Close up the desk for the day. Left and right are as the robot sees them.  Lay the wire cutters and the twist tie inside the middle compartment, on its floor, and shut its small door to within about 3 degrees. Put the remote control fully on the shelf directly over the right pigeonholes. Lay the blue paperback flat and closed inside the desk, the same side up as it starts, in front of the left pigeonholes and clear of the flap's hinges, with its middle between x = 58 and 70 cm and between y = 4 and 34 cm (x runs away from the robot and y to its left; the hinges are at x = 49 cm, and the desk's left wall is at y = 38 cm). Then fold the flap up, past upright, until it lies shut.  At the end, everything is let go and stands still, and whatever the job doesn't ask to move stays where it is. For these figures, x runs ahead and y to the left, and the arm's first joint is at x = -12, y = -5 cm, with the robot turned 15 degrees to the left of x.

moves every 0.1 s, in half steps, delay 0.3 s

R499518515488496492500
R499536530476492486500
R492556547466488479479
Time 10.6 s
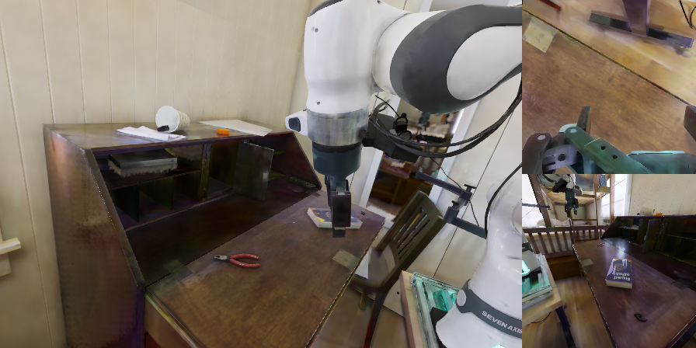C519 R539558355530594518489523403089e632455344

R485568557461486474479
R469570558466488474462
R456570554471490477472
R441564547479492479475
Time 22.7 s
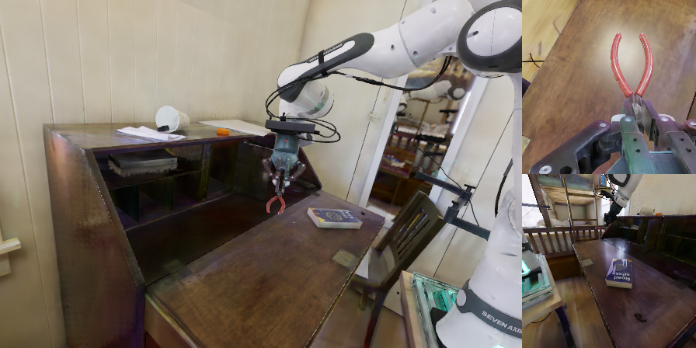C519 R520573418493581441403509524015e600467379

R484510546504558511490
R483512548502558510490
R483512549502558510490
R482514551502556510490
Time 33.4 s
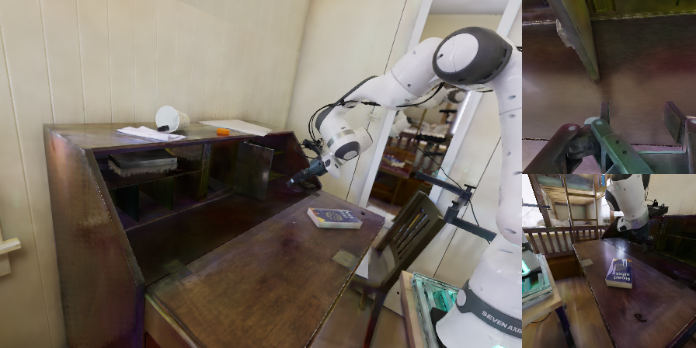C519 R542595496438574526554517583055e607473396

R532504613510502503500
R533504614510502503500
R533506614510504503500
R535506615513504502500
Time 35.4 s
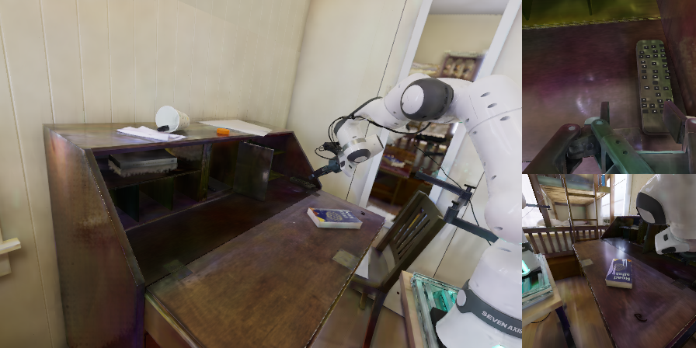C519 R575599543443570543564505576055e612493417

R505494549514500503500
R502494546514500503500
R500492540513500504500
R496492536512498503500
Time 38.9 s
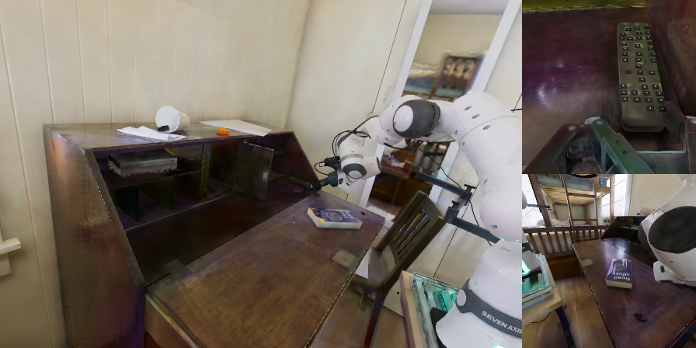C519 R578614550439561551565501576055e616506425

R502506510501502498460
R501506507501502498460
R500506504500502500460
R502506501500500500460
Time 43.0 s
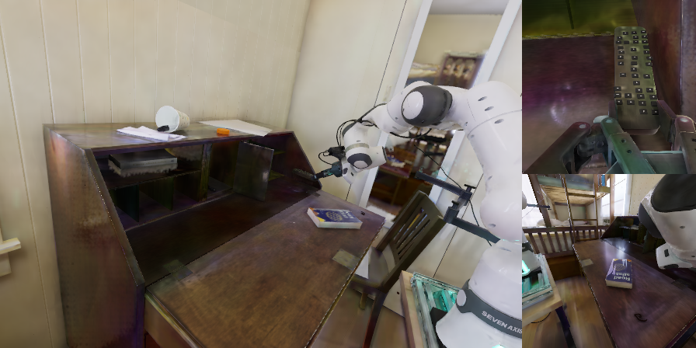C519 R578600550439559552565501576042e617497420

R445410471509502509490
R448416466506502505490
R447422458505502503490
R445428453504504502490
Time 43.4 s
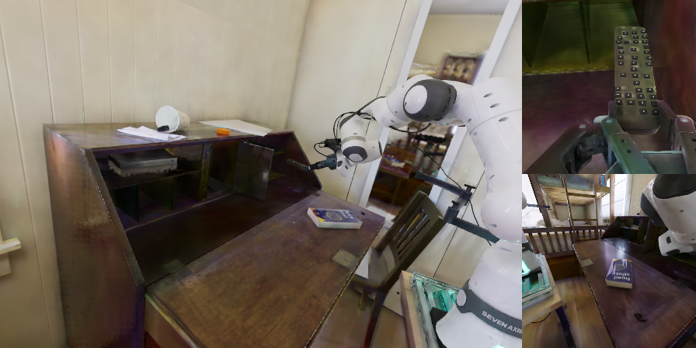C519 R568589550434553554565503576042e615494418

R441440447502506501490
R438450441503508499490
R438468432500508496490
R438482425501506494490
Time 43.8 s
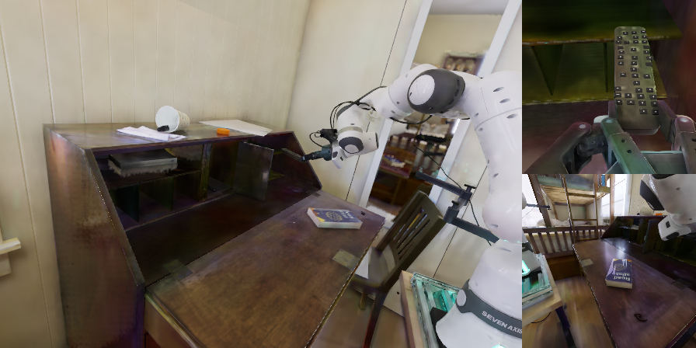C519 R558578548432549554563502577042e613489414

R441498420499506493490
R444508419500506491490
R442514432500506491490
R438516445501504489490
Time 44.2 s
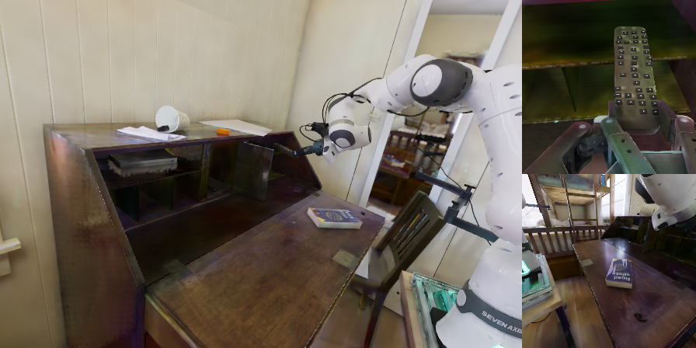C519 R545573541432548555565503576042e609485410

R435512477502504492490
R435512506502504492490
R436510540503506495490
R436512562502506496490
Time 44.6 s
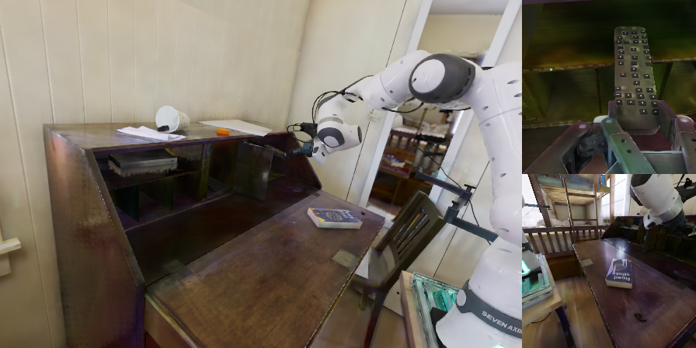C519 R533575533434550555565503576042e605484407

R435514573500506496490
R435516579502508496490
R436514580502508496490
R441512576504508497490
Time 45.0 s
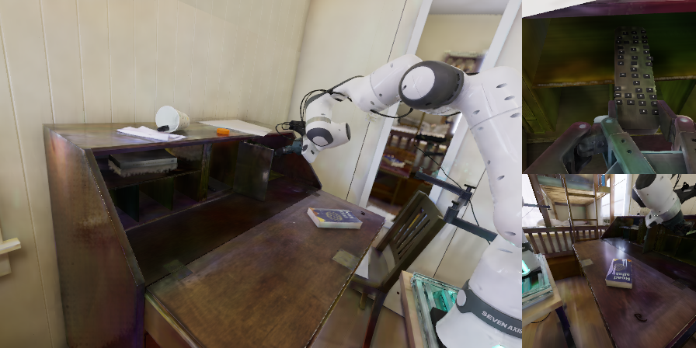C519 R523575536434551555564502577042e599490409

R452508566504508497490
R460506559505508498490
R467504553505508498490
R473502547504508500490
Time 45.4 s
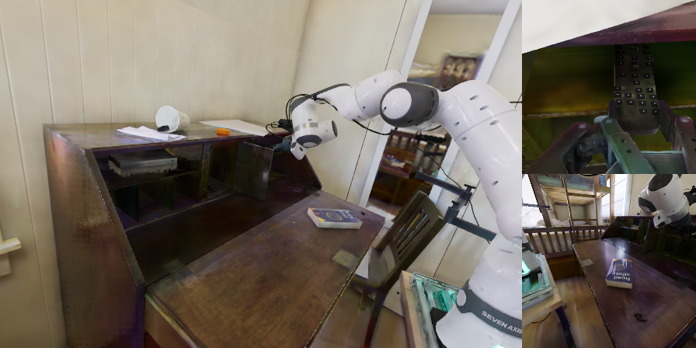C519 R514577543434552554564502577042e594500413

R478502540504506500490
R482502533504506500490
R487500527
R490500524
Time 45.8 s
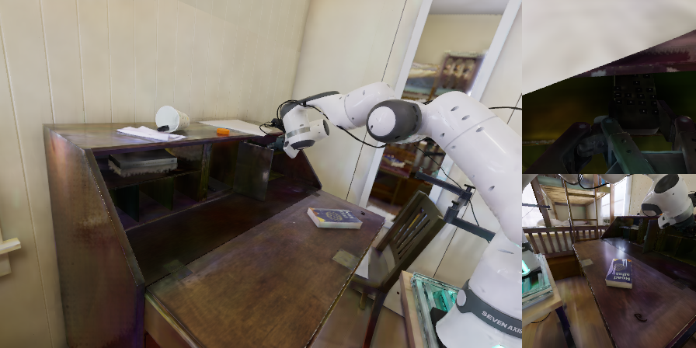C519 R508578549435553555565501576042e590510415

R491502522
R491504522
R489506522
R492504516
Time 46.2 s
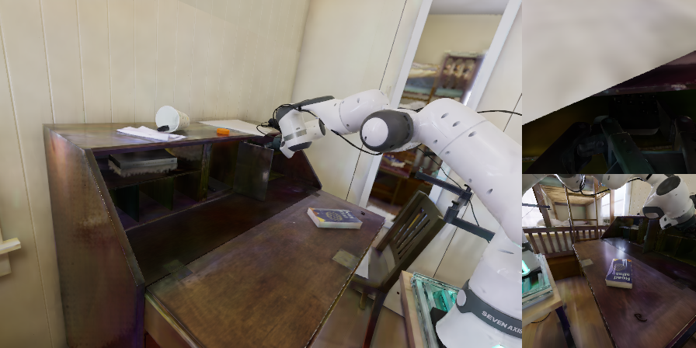C519 R505579552436552556566501575042e587516416

R496502513
R497498510
R500498509
R501498507
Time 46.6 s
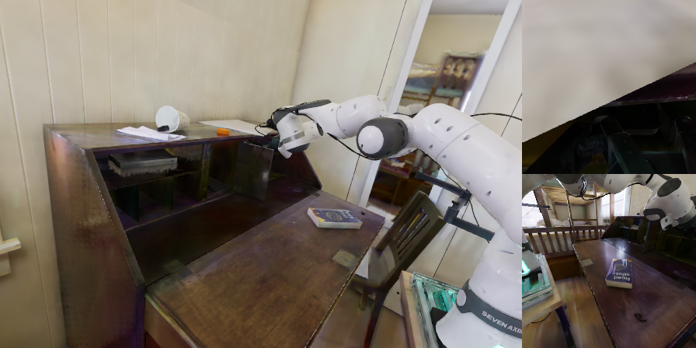C519 R504580554436552557567500574042e587520416

R504498506
R502498505
R503498504
hold
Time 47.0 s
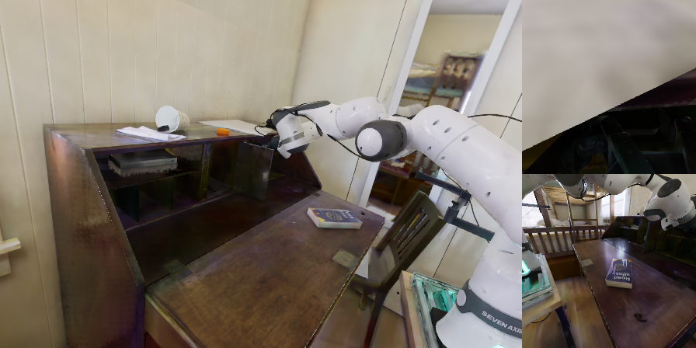C519 R504580554436552557567500574042e586522416

hold
hold
R502500501500500500518
R502500501500500500518
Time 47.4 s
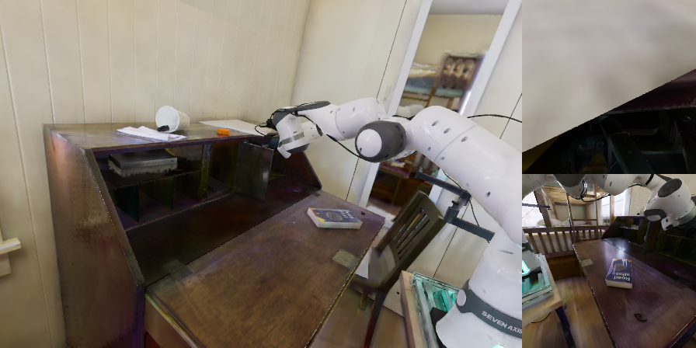C519 R504579555437552557567500574042e587522416

R502500501500500500518
R502502501500500500512
R503504499
R503506499
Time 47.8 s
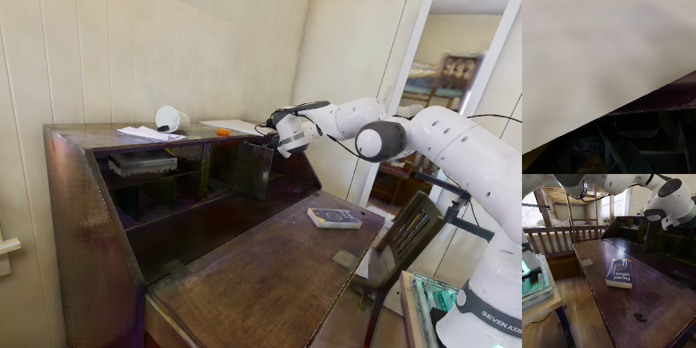C519 R504579555436551558567500574052e587522416

R503504499
R503504499
hold
hold
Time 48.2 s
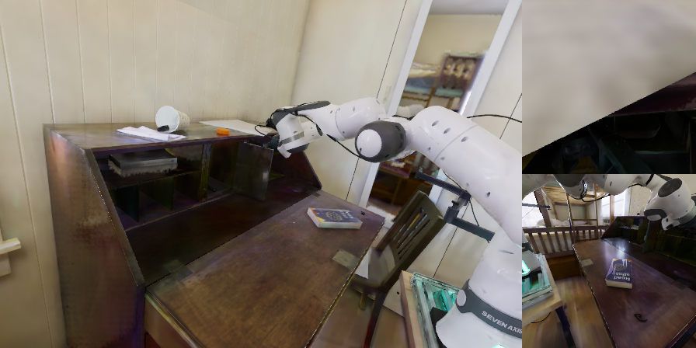C519 R504579555436551558567500574060e587522416

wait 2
R513494486
R527488473
R546482456
R563472439
R575474428499494493500
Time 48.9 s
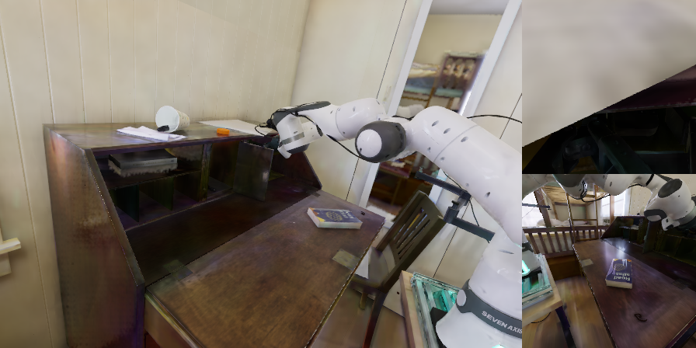C519 R504580555436551557567500574060e587521417

R585480417499490484500
R594496412499482475500
R596508409497478470500
R597516410497472465500
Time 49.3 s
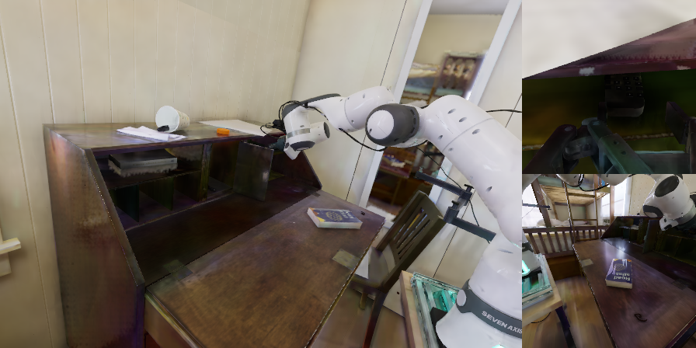C519 R510578553436550558567500574060e590513416

R600520413498468463500
R603520417498466463500
R606520420500466464500
R605518422501466465500
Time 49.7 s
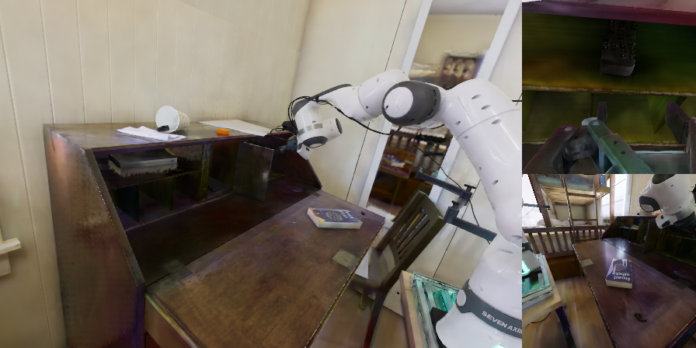C519 R523579544438559552558490581060e596498413

R604516424501464465500
R602514423501462465493
R601512425503462466493
R600512427502462468487
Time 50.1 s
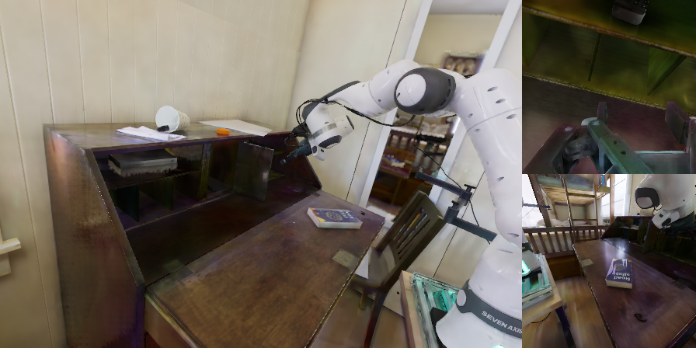C519 R537583537442569543542480588060e601490409

R599512428504460469492
R599510430504458469490
R599510435503458470495
R598510436503458470495
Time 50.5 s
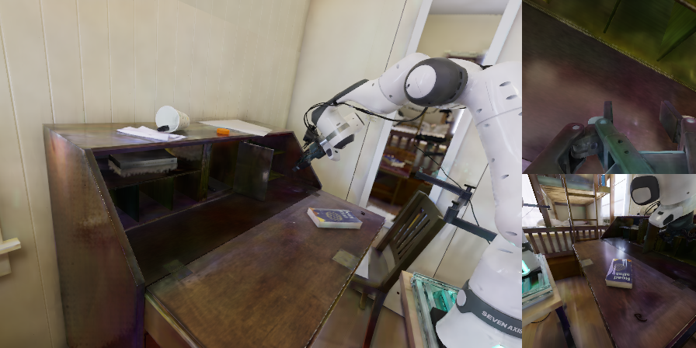C519 R550587530448578535522473594047e604484407

R599510439504456473500
R599510439504456473500
R598510441504454473500
R597510443504454473500
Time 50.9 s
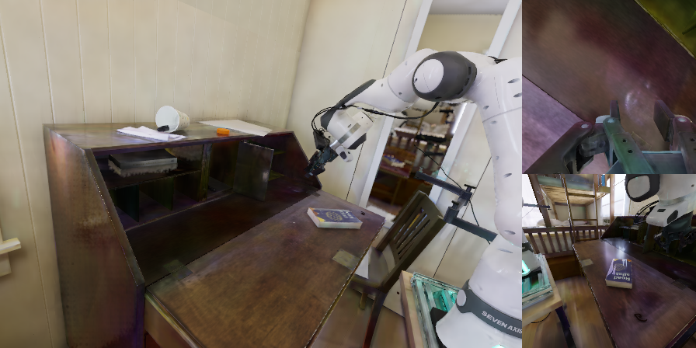C519 R564591524455585527498469595039e607480404

R594508444503454475500
R595510446503452475500
R594510448502452477500
R595510451502450477500
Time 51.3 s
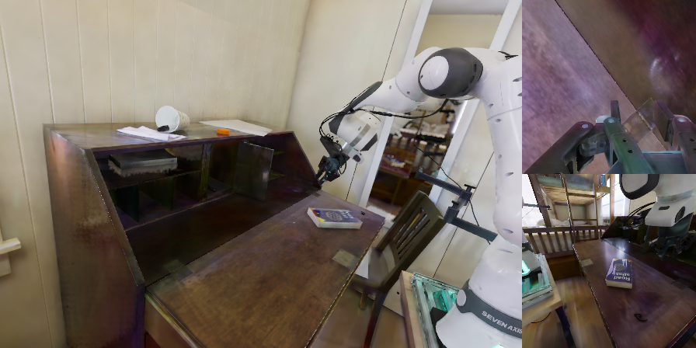C519 R578595518464591520473469591039e610478403

R594510453502450479500
R595510455503450479500
R594510457503450479500
R594512459501448480500
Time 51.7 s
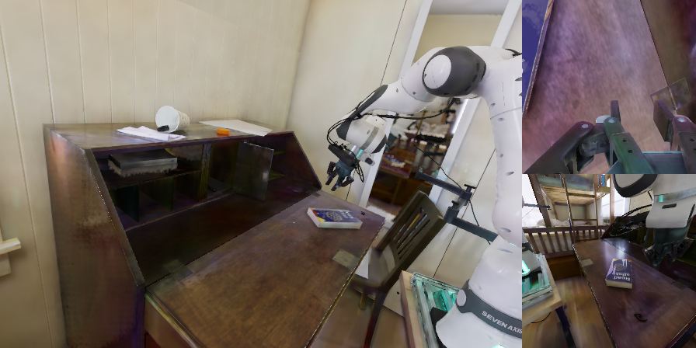C519 R592599513473595513449474582039e613477403

R593512461501448480500
R593512465500448482500
R589512468500450482500
R566508474499462488500
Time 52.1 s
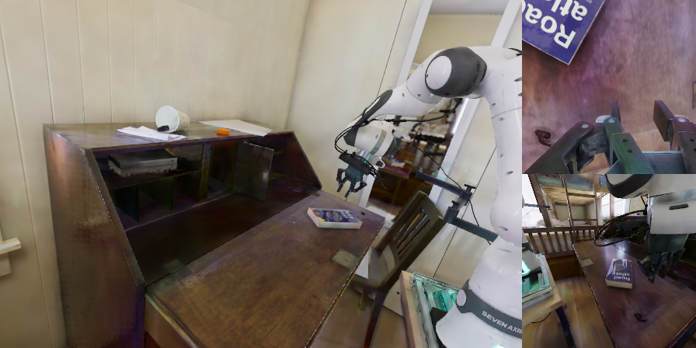C519 R606603509482598509428481566039e615476403

R557506479498466490500
R551506482498468490500
R548508483498470490500
R545508486500474491500
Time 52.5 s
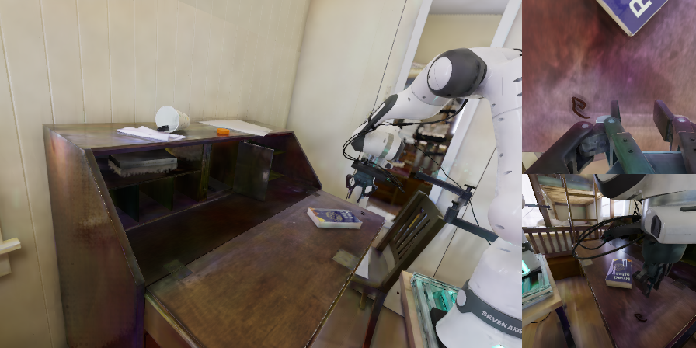C519 R617606507488599506415487551039e617476404

R535504488499480493500
R531502491500484496500
R528500493500484496500
R528500493500484496500
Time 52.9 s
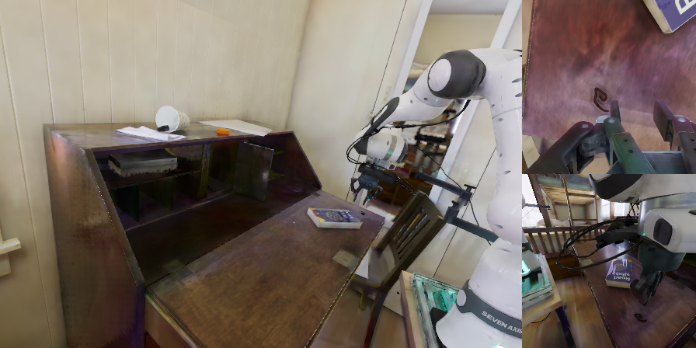C519 R624608505493600503408492538039e618477405

R528502493500486496500
R528502493500486496500
R528500493502486496500
R522498495502488496500
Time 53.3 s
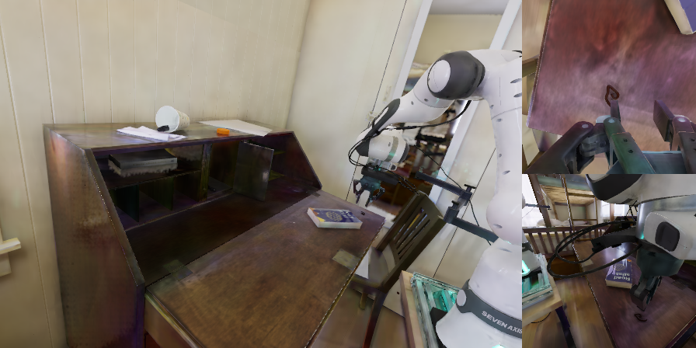C519 R627609504495600502406494533039e619477405

R517496497501492498500
R512496497503494499500
R510494498
R510494498
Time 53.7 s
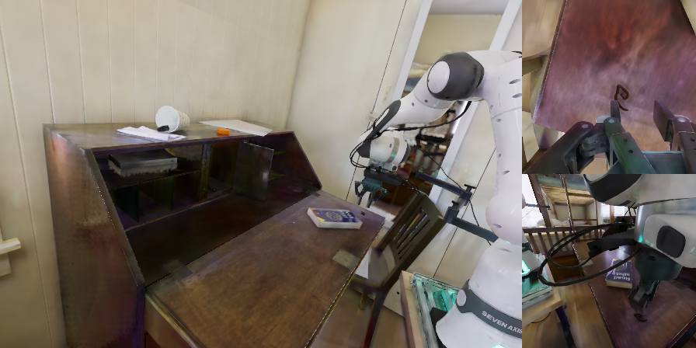C519 R629610504496600501404496529039e619477406

R510494498
R510494498
R505494498
R503494499
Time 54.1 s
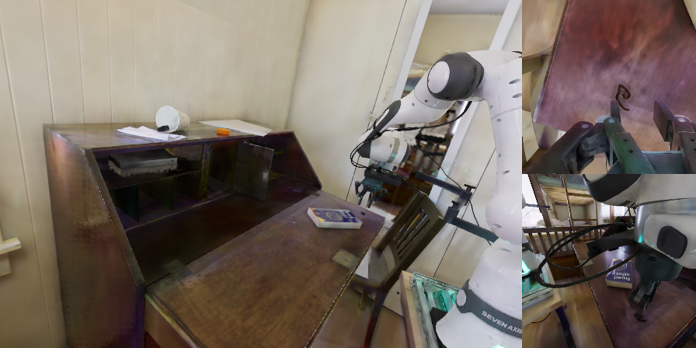C519 R630610503496600501404496528039e619477406

R498494499
R496494498
R496494498
R496496498
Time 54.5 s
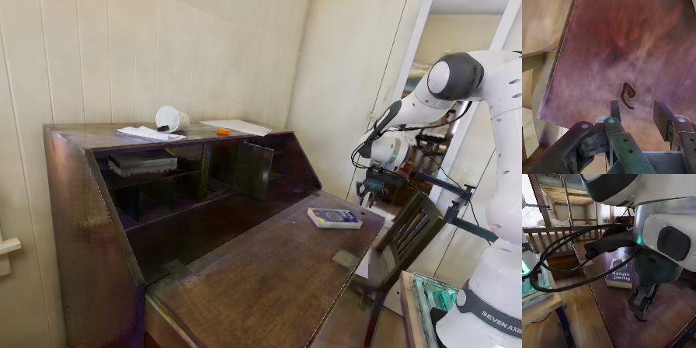C519 R631610504497600502404496527039e619477406

hold
hold
hold
hold
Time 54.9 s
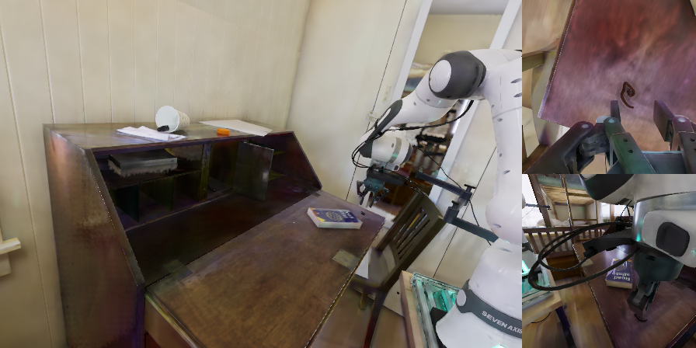C519 R631609503496600503404496527039e620477405

hold
R499518502
R500534504
R500534504
R503542508
R505542509
R505540512
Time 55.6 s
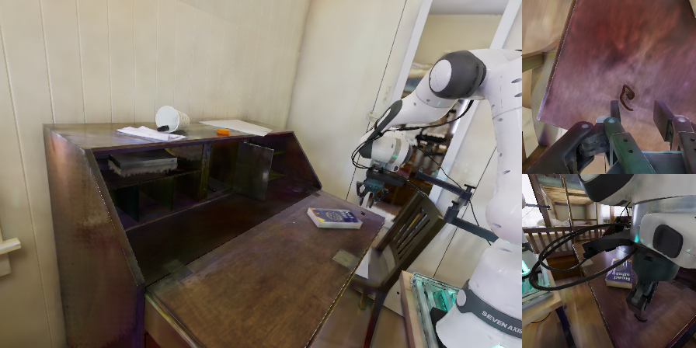C519 R631610503497600503404496526039e619477405

R505538512
R503530512
R502526514
R501526516
